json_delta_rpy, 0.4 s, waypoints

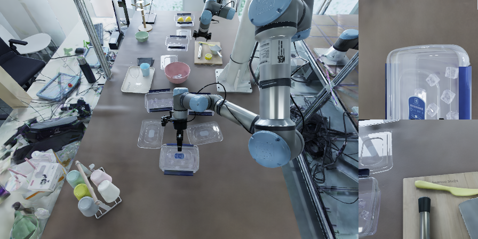R 247 -353 140, 2 -51 -86, -99 10 -8, 88. L 388 657 106, -1 61 -79, 0 -79 -61, 32. Camera 368 1123 1015, 3 -59 -81, -100 -4 0

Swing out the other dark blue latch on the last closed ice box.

{"right": {"position": {"x": 0.0, "y": 0.1, "z": 0.1}}, "left": {"position": {"x": -0.7, "y": -14.9, "z": -1.6}, "rotation": {"roll": 0.1, "pitch": 0.0, "yaw": -0.1}}}
